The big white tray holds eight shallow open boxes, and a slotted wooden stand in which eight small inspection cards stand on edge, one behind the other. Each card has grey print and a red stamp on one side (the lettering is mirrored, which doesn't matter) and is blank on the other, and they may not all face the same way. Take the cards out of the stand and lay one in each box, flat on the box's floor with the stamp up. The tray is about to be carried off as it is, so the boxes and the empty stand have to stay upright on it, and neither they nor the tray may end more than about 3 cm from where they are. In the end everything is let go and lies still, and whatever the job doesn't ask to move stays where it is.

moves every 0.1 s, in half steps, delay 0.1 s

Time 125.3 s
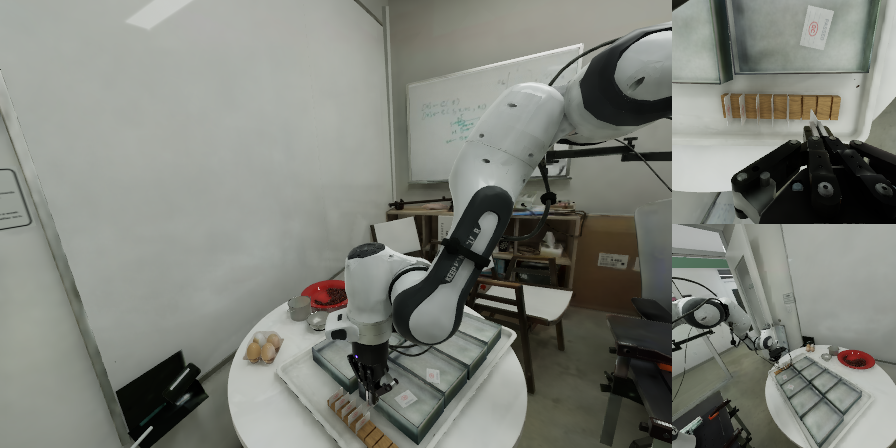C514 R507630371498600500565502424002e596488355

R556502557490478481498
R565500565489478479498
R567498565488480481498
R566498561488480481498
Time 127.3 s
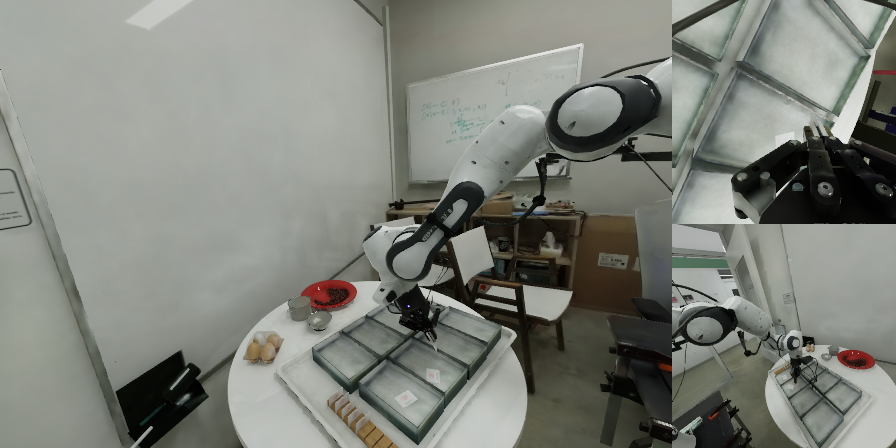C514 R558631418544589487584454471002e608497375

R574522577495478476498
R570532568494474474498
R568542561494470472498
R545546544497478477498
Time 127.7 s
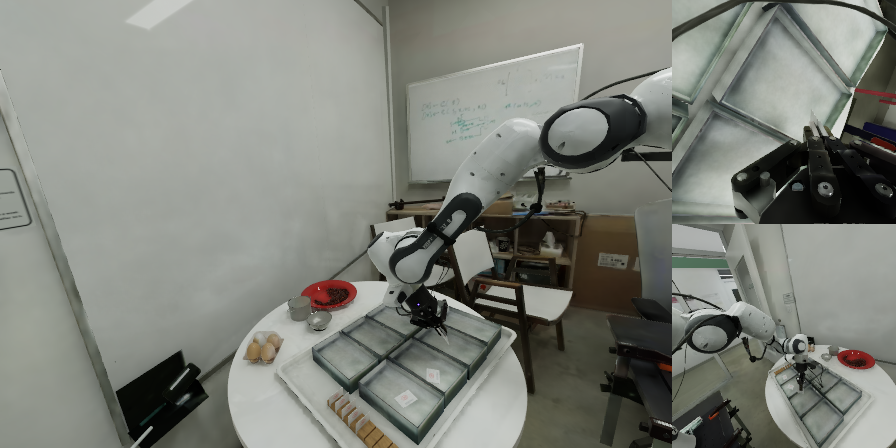C514 R569634427554583488582445483002e608503378

R524544530500486484498
R509530525505492489498
R503518523506494491498
R503506521506494491498
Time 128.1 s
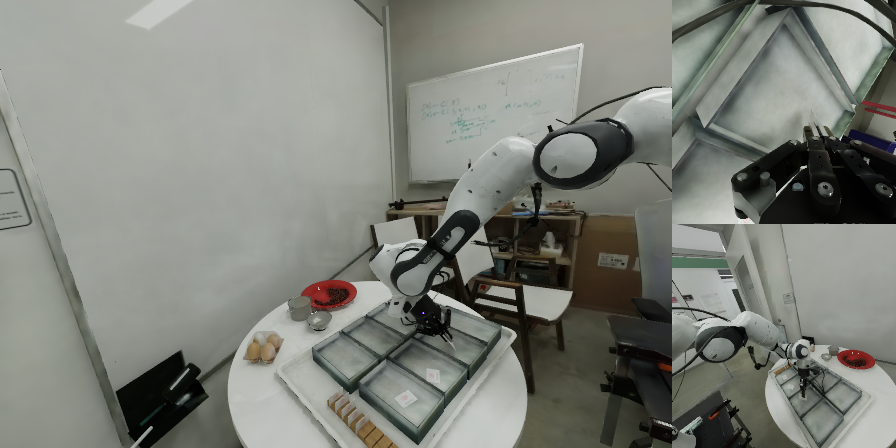C514 R573641429558581488580441490002e607511379

R503500521506494491498
R506496520507494489514
R508494518509496490512
R508494518509496490510
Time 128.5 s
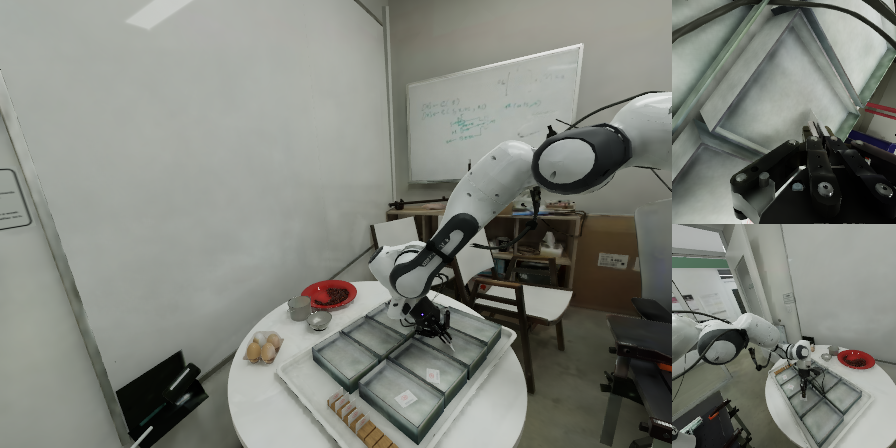C514 R573643429558581488580441491009e607513379

R508494518508496492500
R505496514506496493500
R502498509505498495500
R501500504
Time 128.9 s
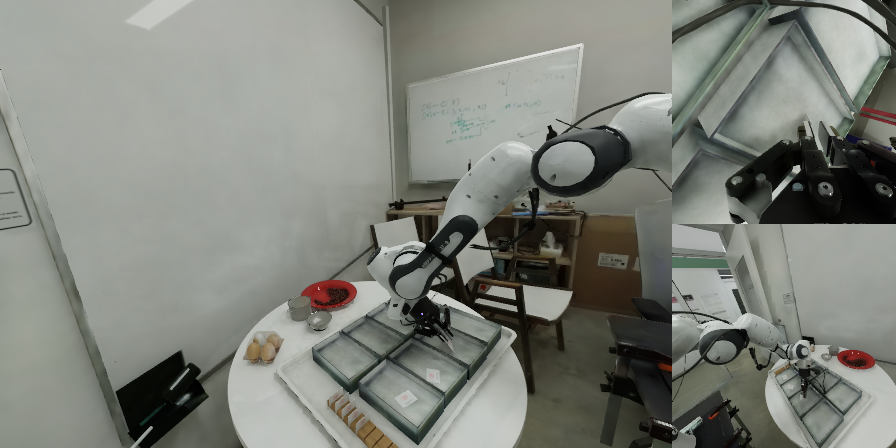C514 R573642431561579491579439491014e606514378

hold
hold
hold
hold
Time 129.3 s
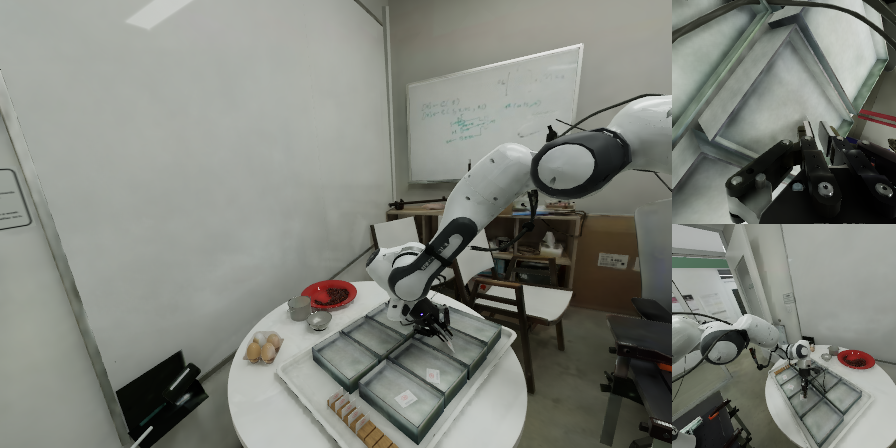C514 R573642432562578493578438491014e605514378

R485490501
R469480503
R447468489504510509507
R428460473506518518507
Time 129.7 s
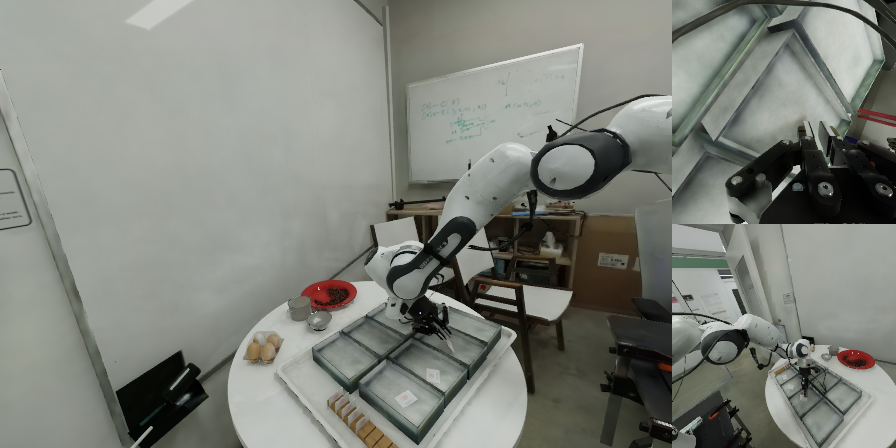C514 R572640432562578493578438489015e605514377

R442468466504518517505
R439470453502520519500
R435474444503522521500
R427478433505522524500
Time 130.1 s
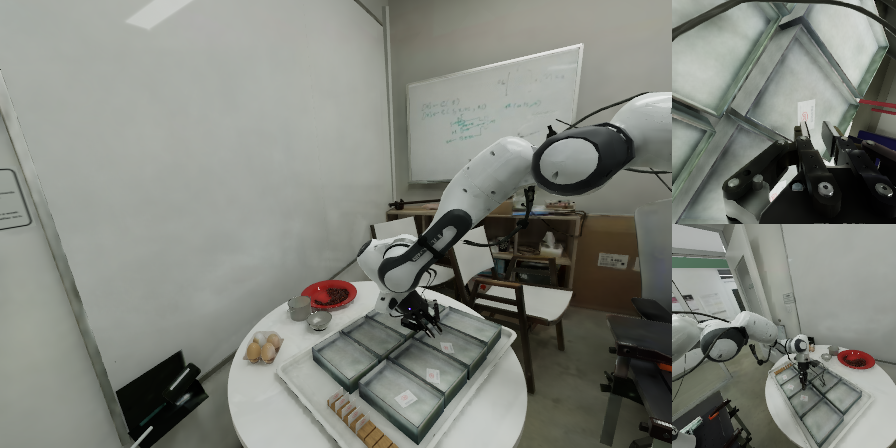C514 R563636430557582493580443481021e604512376

R425480425504522526500
R424480420506522526500
R427480419504522526500
R429480419505522524500
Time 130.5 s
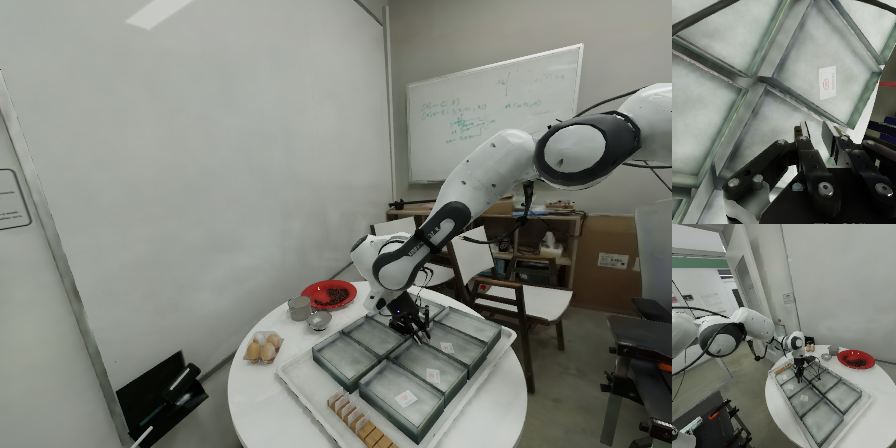C514 R551635422547588491583452470021e603509374

R431480420507524524500
R432482422507524524500
R433482420507524524500
R431482418505524524500
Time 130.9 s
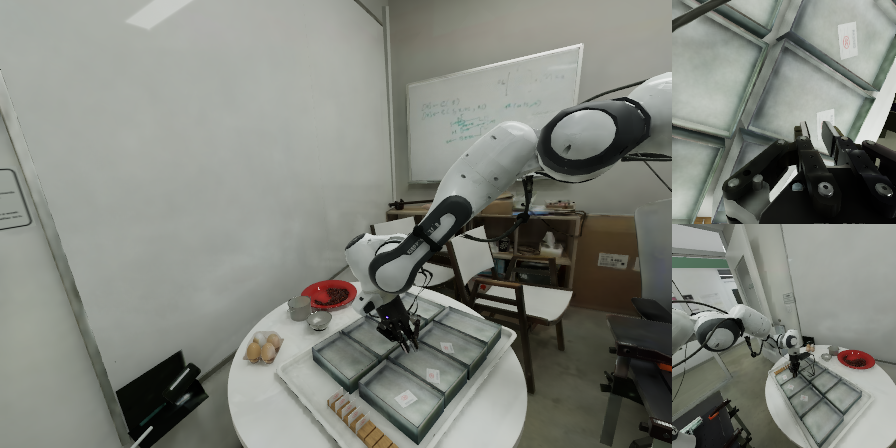C514 R539635412537592491583462460021e601505372

R433484420505524524500
R433484420507524524500
R432486422507524524500
R436486423507522524500
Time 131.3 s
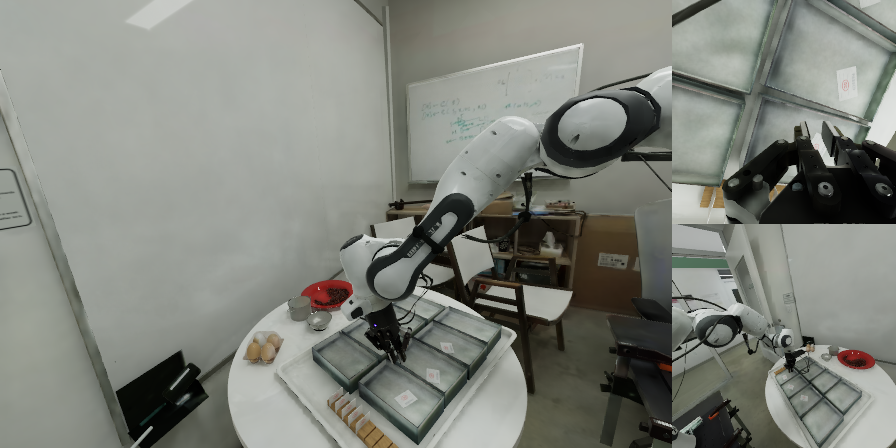C514 R528635403527596492582473449021e600502369

R436486421507522524500
R436488421505524524500
R436488423505524524500
R436490425505524524500
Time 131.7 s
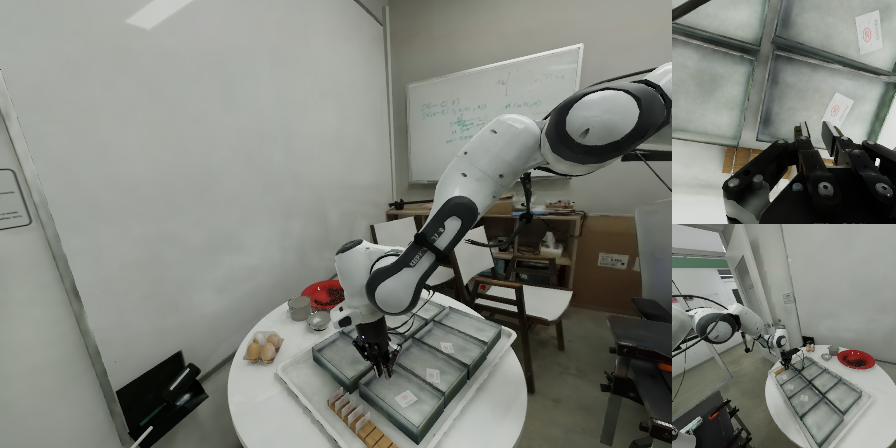C514 R516636393516599495579484440021e597501365

R437494428507524524500
R444496433505522522500
R461496450504518517500
R470502462505518515500
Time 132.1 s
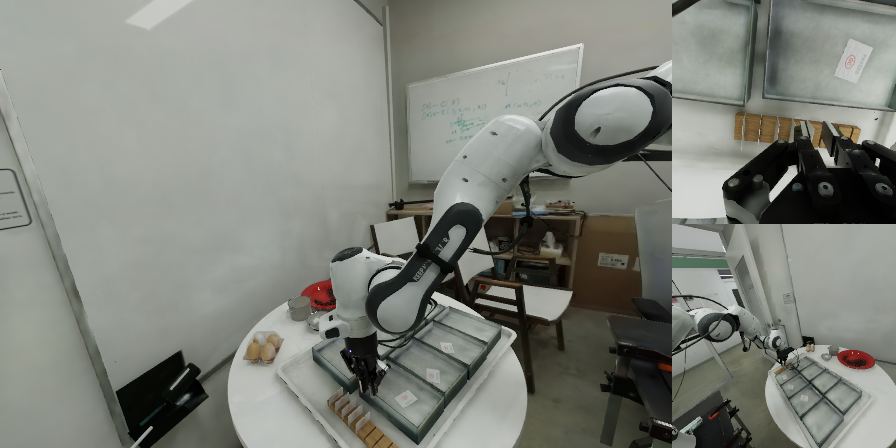C514 R506637382506600497573494432021e594501361

R476508472506518518500
R479512476506518518500
R483512477505516515500
R488508483503512513500
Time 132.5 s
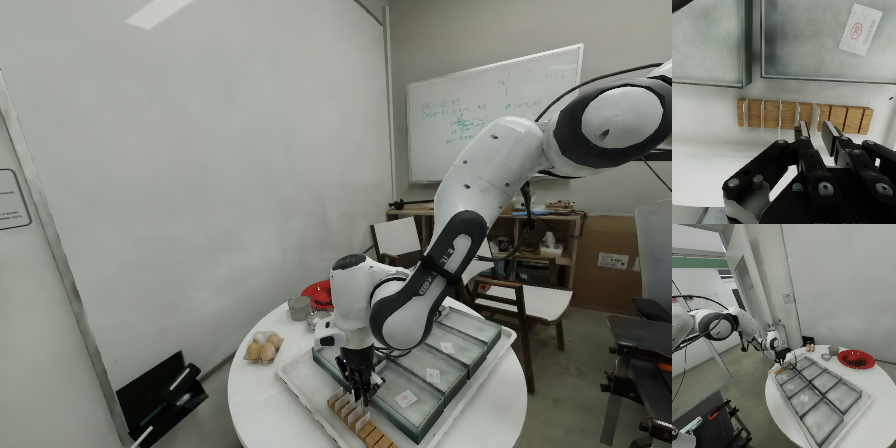C514 R501638378500600500568500427021e592501357

R493508488502508511500
R497510493500506508500
R501512496501506506500
R500514498501504506500
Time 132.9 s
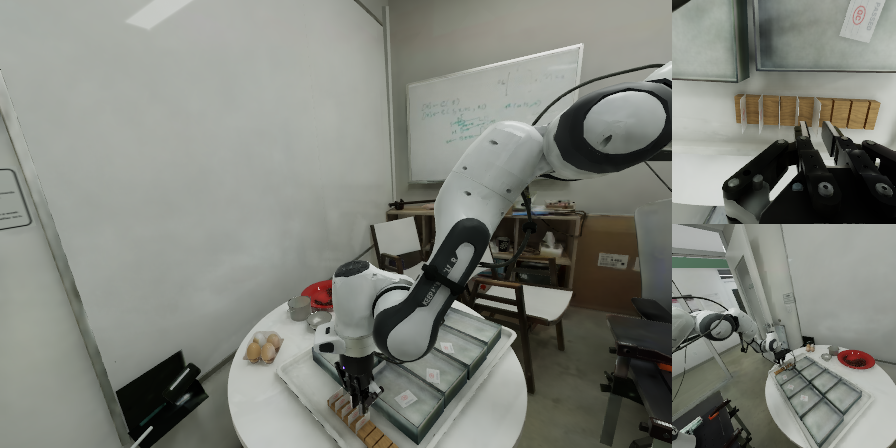C514 R500641377497600502566503425021e591502356

R499516498501504506500
R497510497501504506500
R494504499501502506500
R492500498501502506500
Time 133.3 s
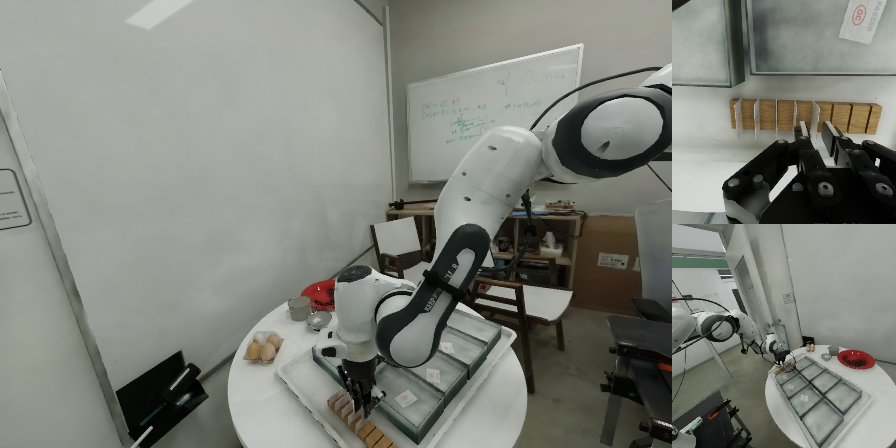C514 R501643376497600502566503425021e591503356

R492496500501502506500
R492496500501502506500
R492496500501502506500
R494498499
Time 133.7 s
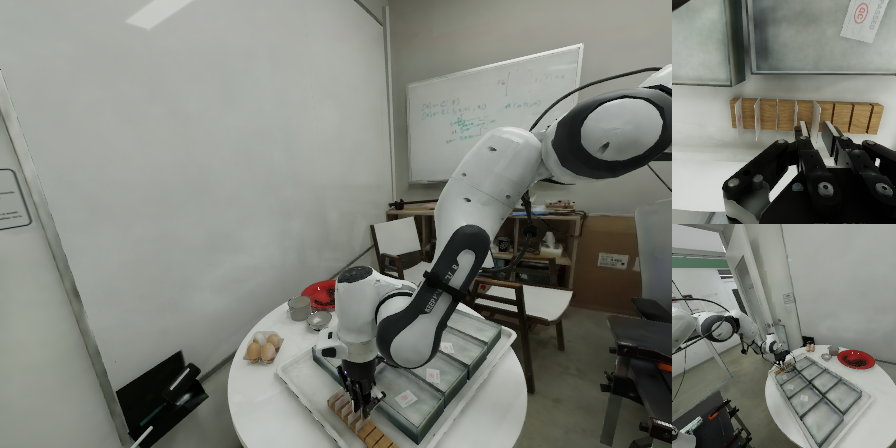C514 R500643377496600502566504425021e591504356

hold
R503500497
R505500495
R505498497
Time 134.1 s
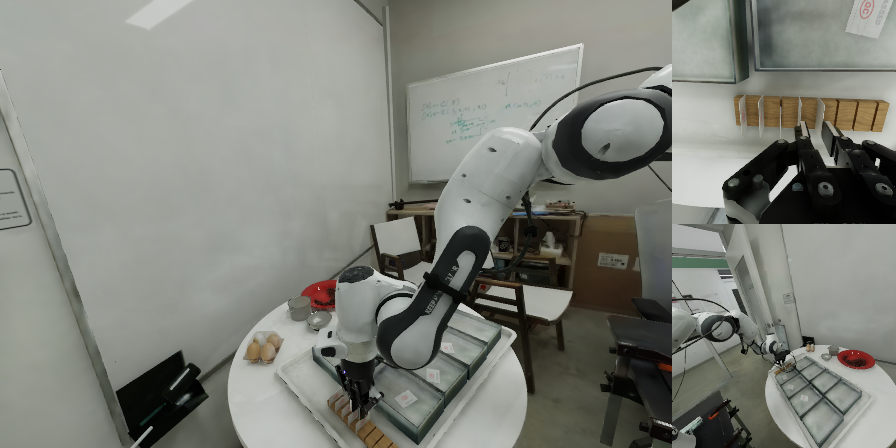C514 R499643377494600502565505424021e591504356

R505498497
R504496499
R502496500
R502494500
R502494500
R511504496499500498500
R522516493497500495500
R516524493
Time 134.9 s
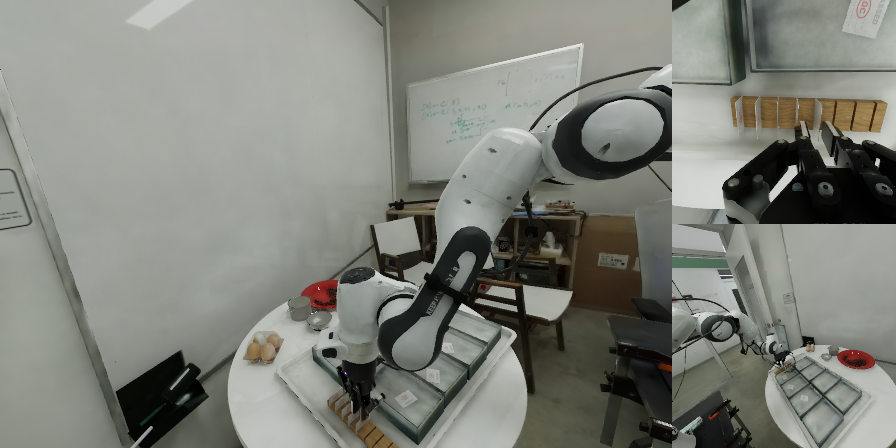C514 R500644376495600502565505424021e591504356

R507530497
R498528500
R496530501
R493526503
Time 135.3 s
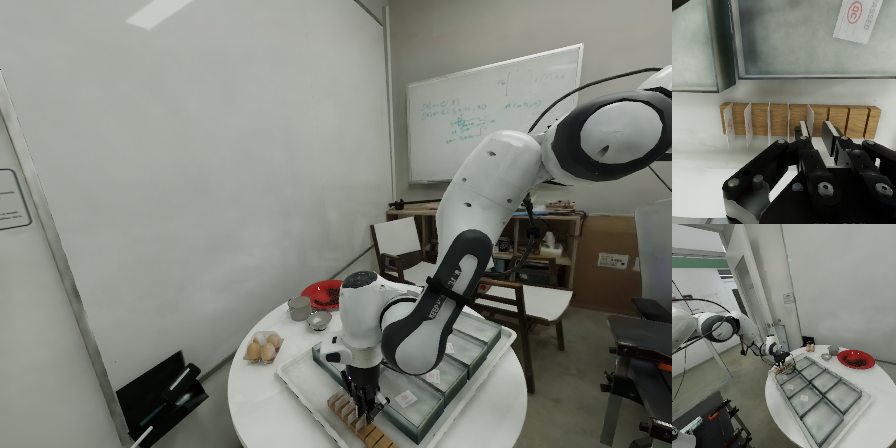C514 R503646375497600501565503424021e591504356

R491522504
R487518503
R485514505
R491514502
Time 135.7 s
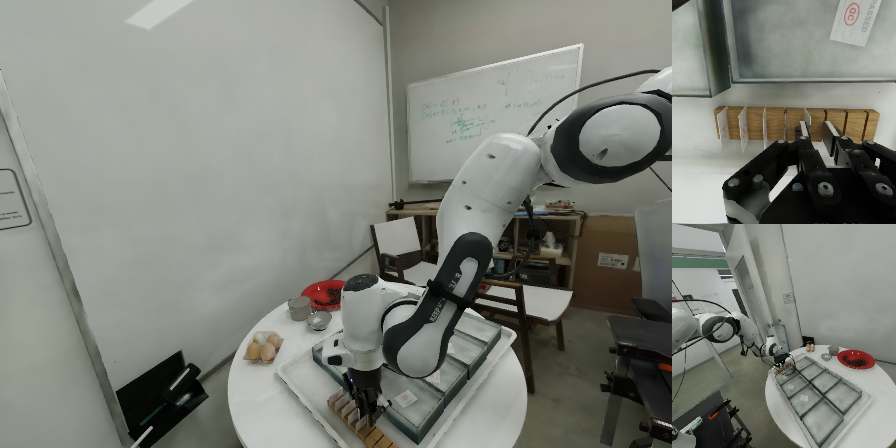C514 R504648375497600501565502424021e590505356

R496516501498500500500
R498516500499500498479
R496512501498500500479
R493510503498500500483
R493508503498500500492
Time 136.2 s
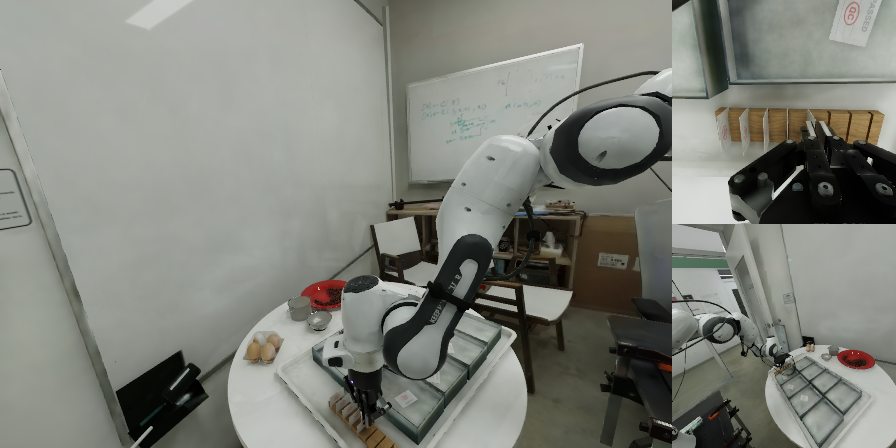C514 R504648375497600500564502424005e590506356

R494510501
R496510501
R496508501
R498508500
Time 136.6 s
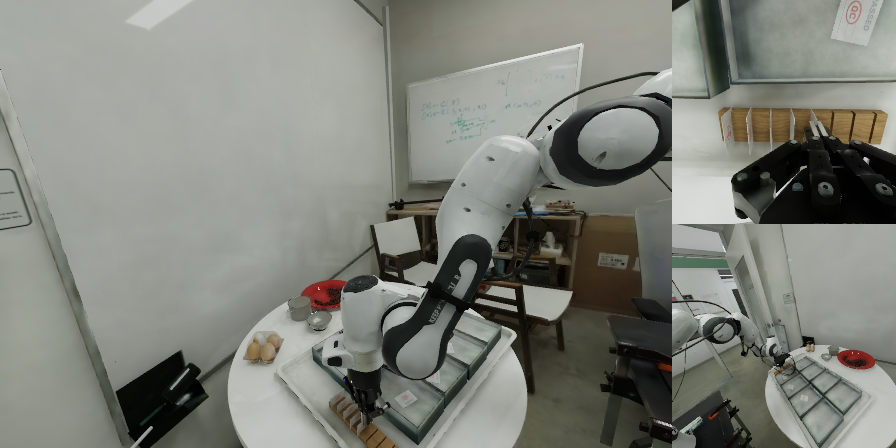C514 R503648375497600500564502423002e590506356

R498508500
R500508498
R500508498
R503494497
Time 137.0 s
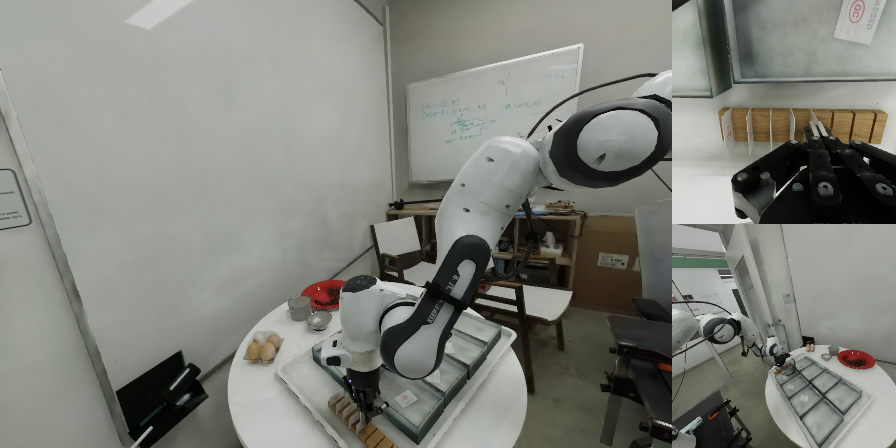C514 R503648375497600500564502423002e590506356

R505480495
R505458495
R507436496
R502410499
R504388501500498500499
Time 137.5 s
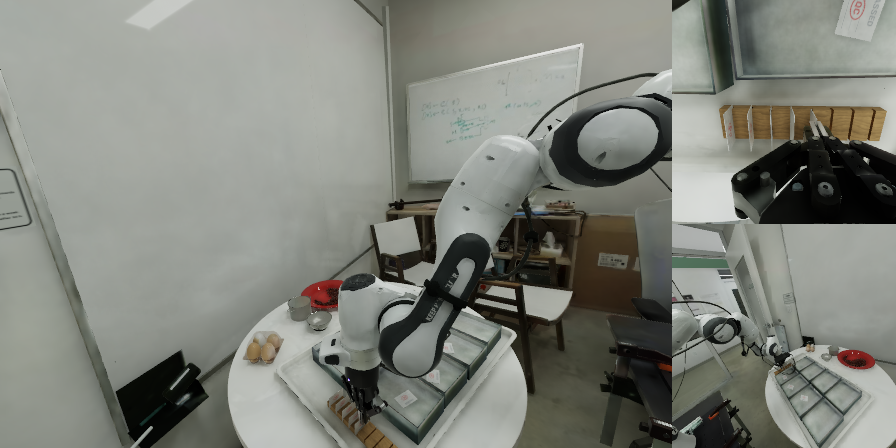C514 R502647375497600500564502423002e590505356

R511392498
R522404495
R529432490
R533454489
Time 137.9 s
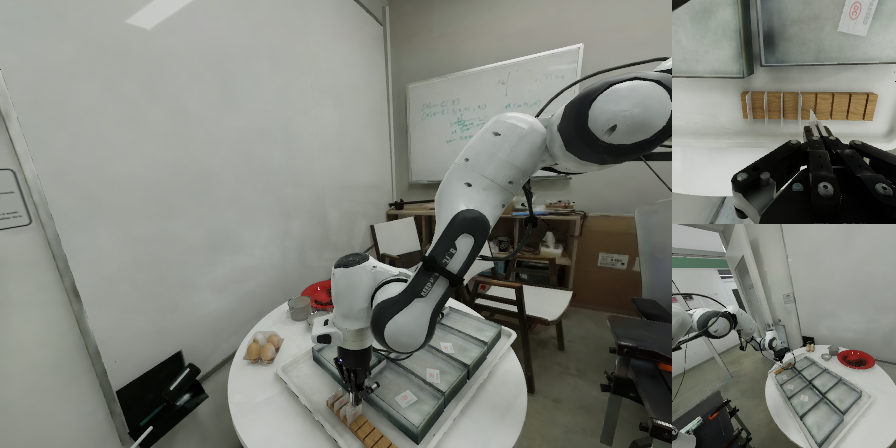C514 R498635377495600501564504423002e592499356

R531468491
R531474491
R527474492
R524472493
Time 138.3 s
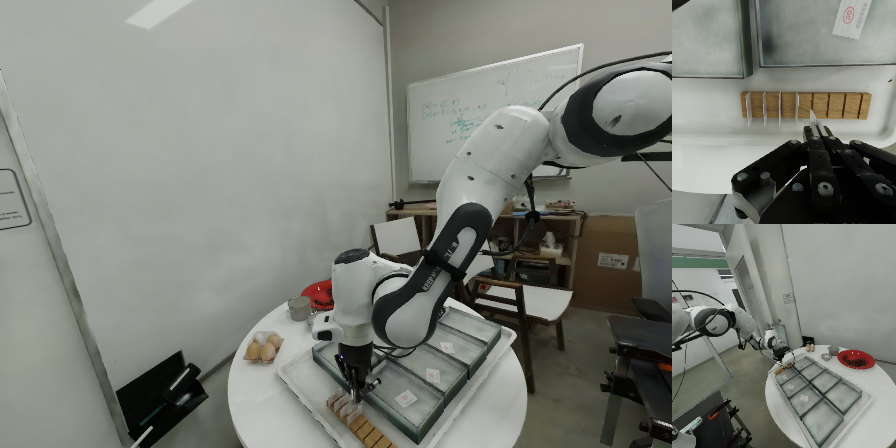C514 R499634376496600501564503423002e593497356

R522474493
R522482493
R518492492
R514500493
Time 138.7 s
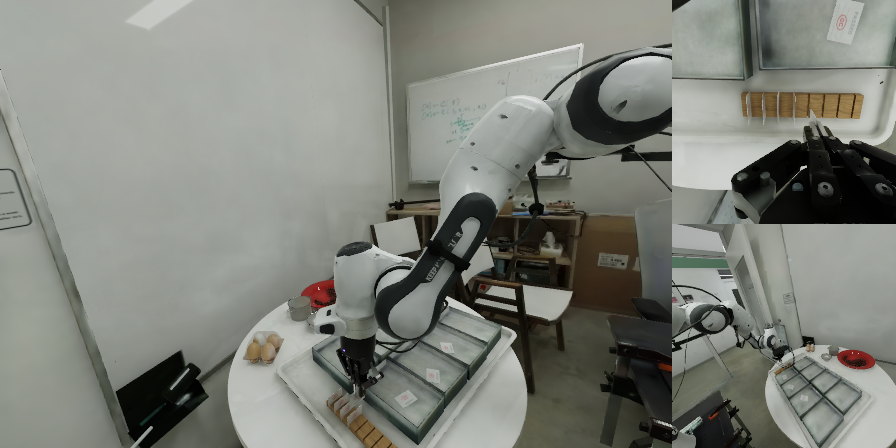C514 R501630376496600500564503424002e594493356

R505506495
R500506498
R496506501
R493504503
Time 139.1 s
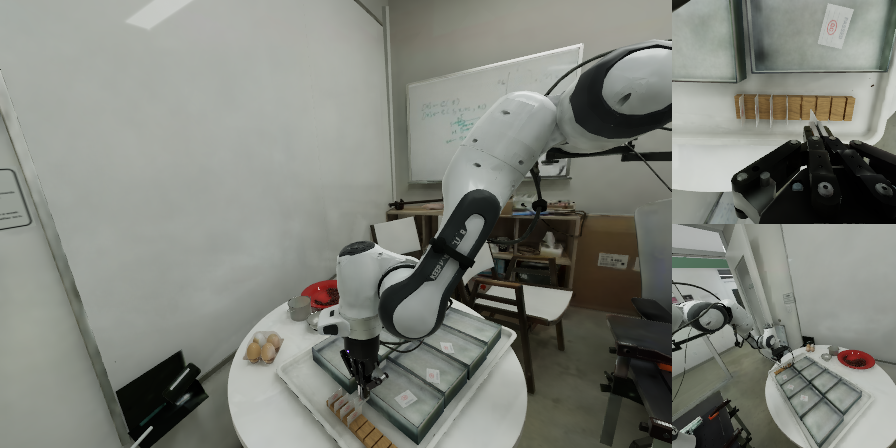C514 R503630375497600500565502424002e595492356

R493504503
R493504503
R493504503
R493504503
R493504503
R493504503
R517502523497492495499
R540502540495484488499
R563502556493480484499
R572498562492480484499
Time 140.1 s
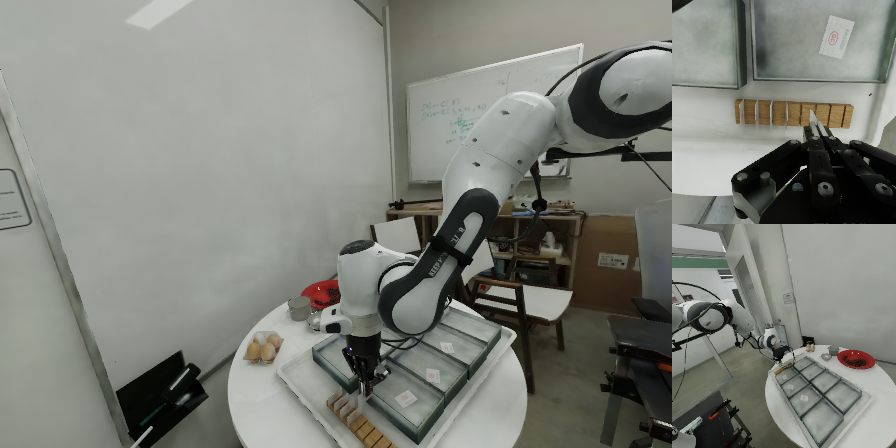C514 R506630378500600499568499427002e596492358

R575496563492482484499
R558494542495486488499
R556492540495486488499
R563490539495484486499
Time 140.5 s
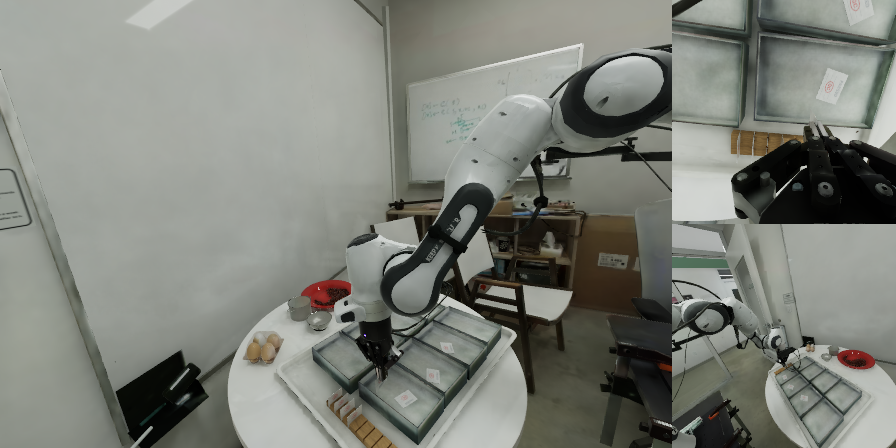C514 R516631388507600496573492433002e599492363

R573488548495480485499
R558486541497484487499
R563484546497484487499
R567484549497482487499
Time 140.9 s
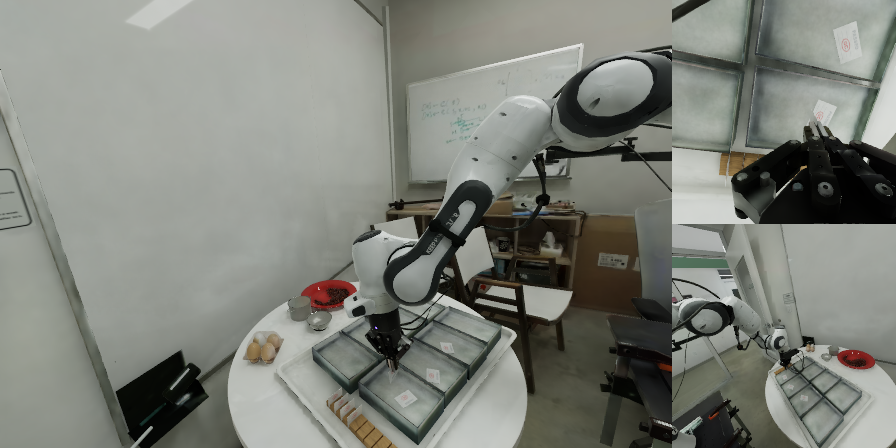C514 R525631395513599493578485439002e602491367

R575484555495480485499
R561486547499484487499
R564486552499484485499
R569488555499482485499
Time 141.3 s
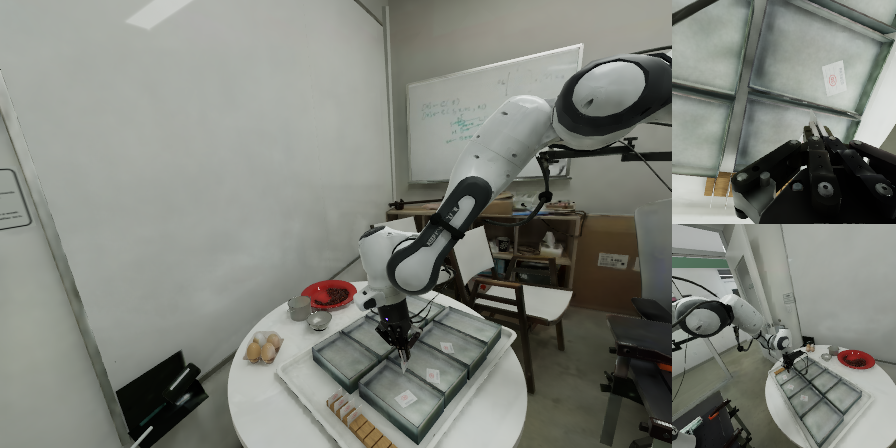C514 R534631402519598490581479445002e605491370

R576488561500480484499
R563488554501484486499
R566490559501482486499
R572492562502480484499
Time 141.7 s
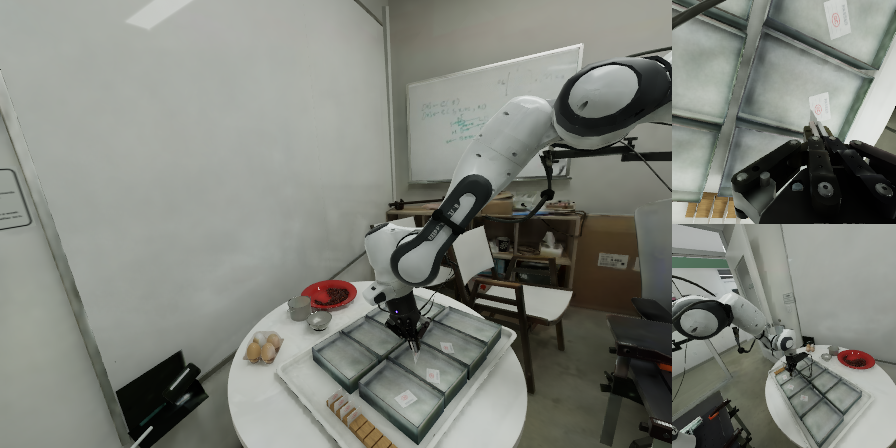C514 R543631409525596489583473452002e608491373

R578492568500478482499
R565494556502482484499
R564496560501482486499
R567498563500482484499
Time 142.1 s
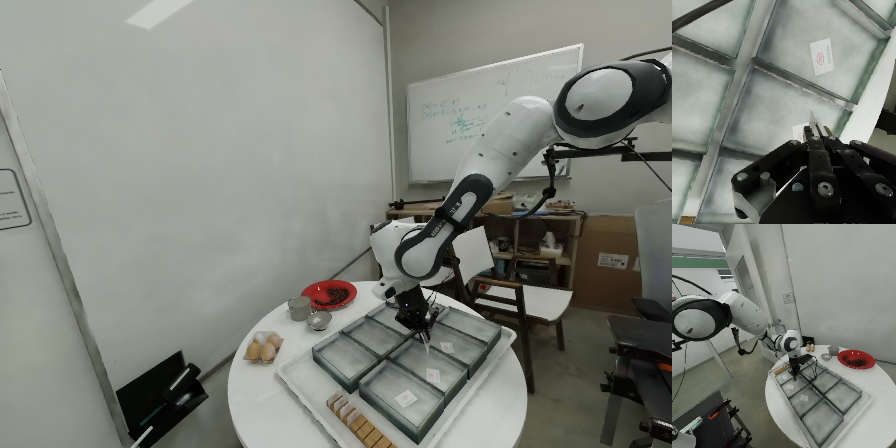C514 R553630417531594489585467459002e610491375

R576500569500480482499
R560502559501484486499
R561506562499482485499
R567508563500482484499
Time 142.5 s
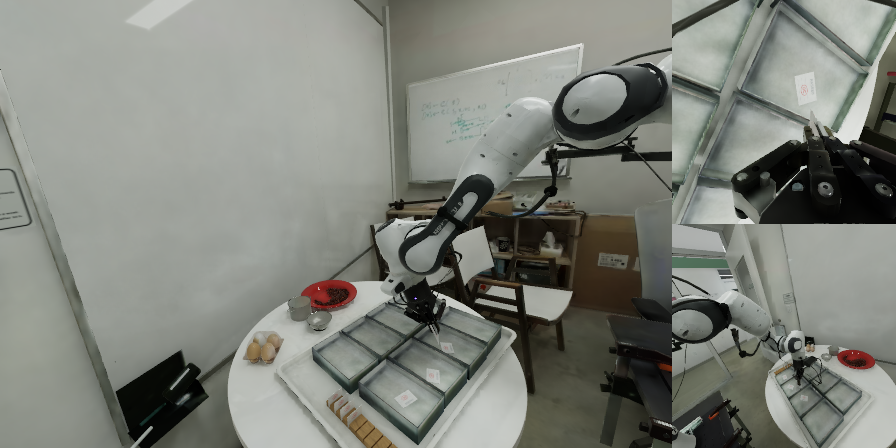C514 R562629424537592490586462466002e612492377

R576508571498480481499
R560508559499484485499
R561508562499482485499
R565510565500480484499
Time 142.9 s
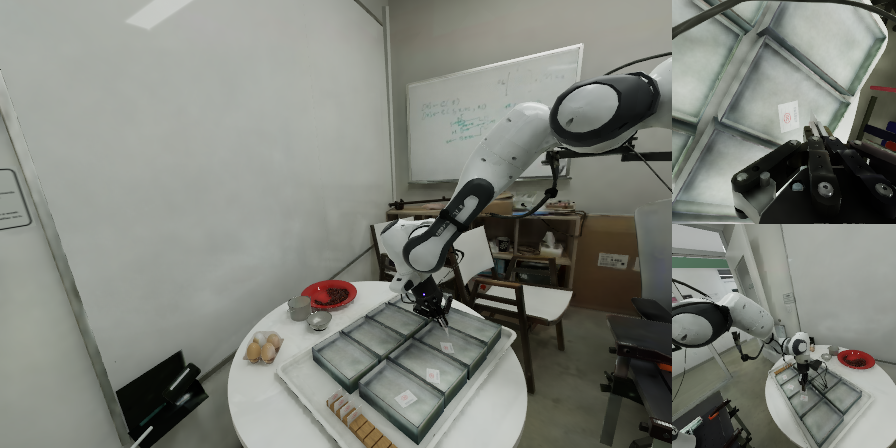C514 R571630432543590490586456474002e614494380

R574510571500478482499
R559508561501484486499
R561512562499484485499
R567514563500482484499
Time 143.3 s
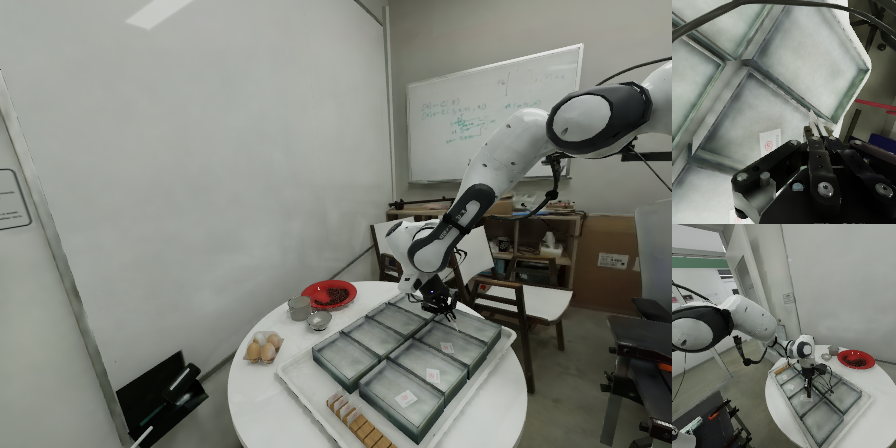C514 R580632439549587492585451482002e615497382

R576518569498480481499
R562516558500482484499
R561528556498480483499
R562536552497474479499
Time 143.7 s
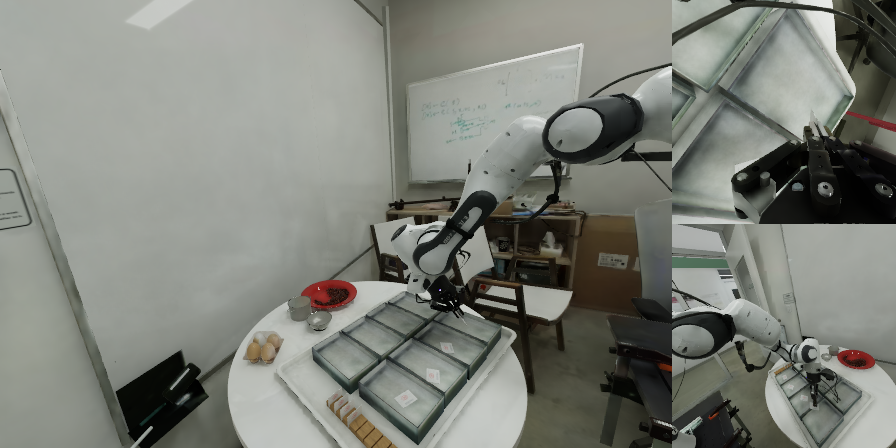C514 R590634446554584494583445490002e616501384

R546540542498480481499
R528540531501486486499
R513530524504492491499
R507520522504492493499
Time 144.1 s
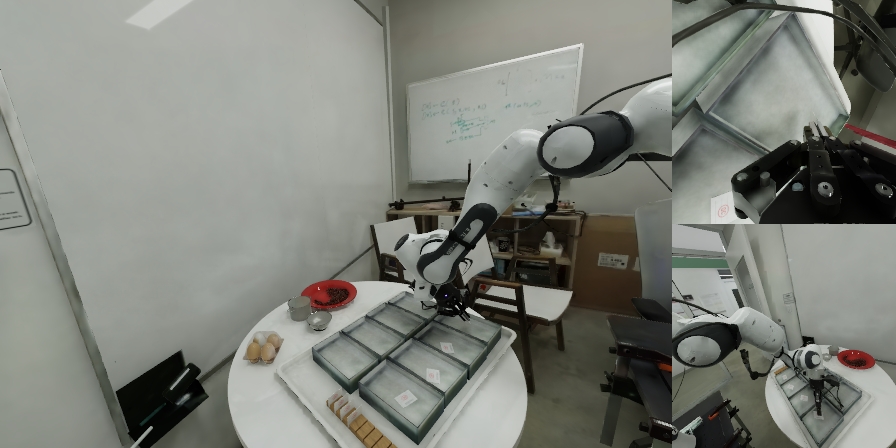C514 R596640449559580495580441497002e616507385

R505510522506494493499
R505504522506494493499
R506500520506494493514
R506498518506494493512
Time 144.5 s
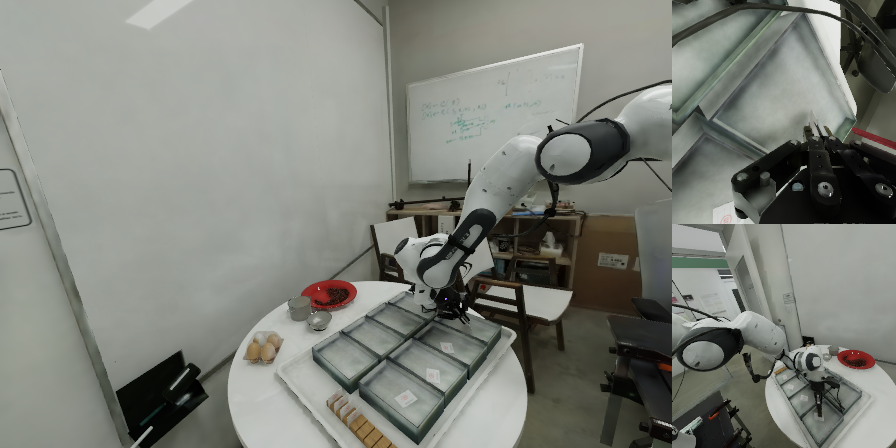C514 R596642450559580495580441498003e616509386

R506496518506494493510
R506496518506494493500
R505498514504496493500
R504500507503498495500
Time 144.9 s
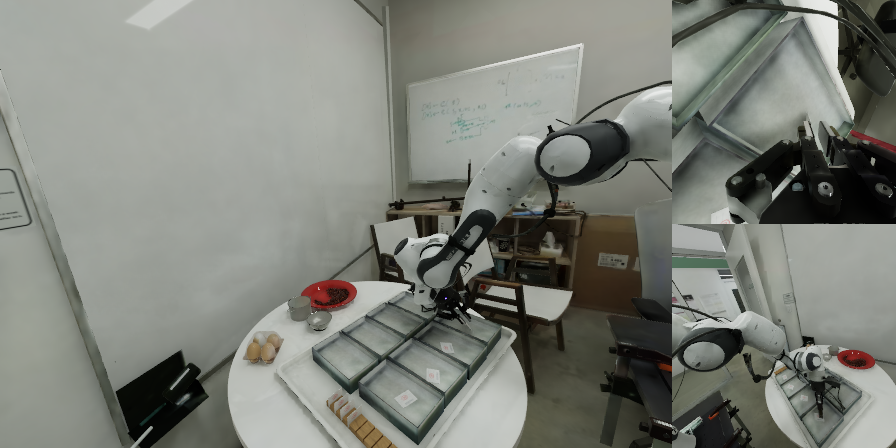C514 R596642451561580497580439499014e616510385

R501500504
hold
hold
hold
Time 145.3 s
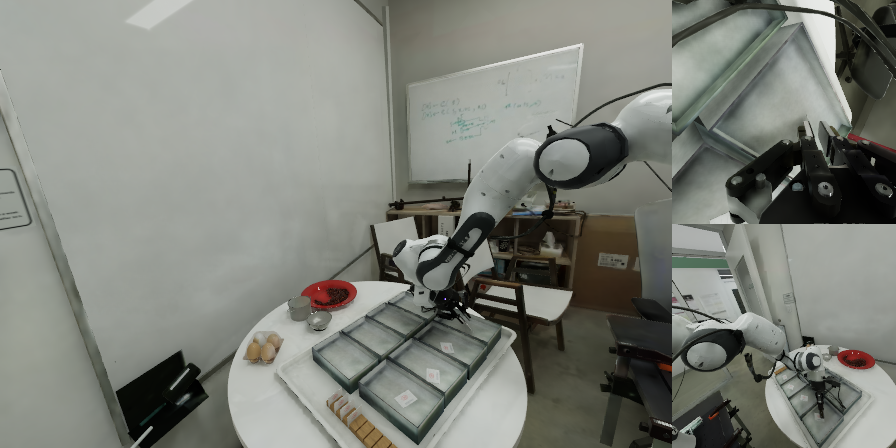C514 R597642452562578499578438499014e615511385

hold
R484490498
R467480498
R444470483503508507508
R428464466505516515508
R437470461503518515505
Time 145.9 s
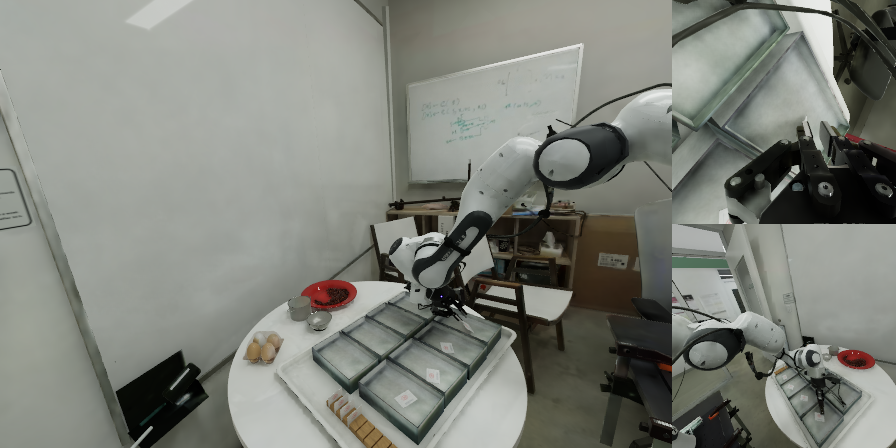C514 R592639453562579500579438498019e614511384

R436470450502522517500
R432472441502522517500
R426474429504524519500
R443478437503520515500
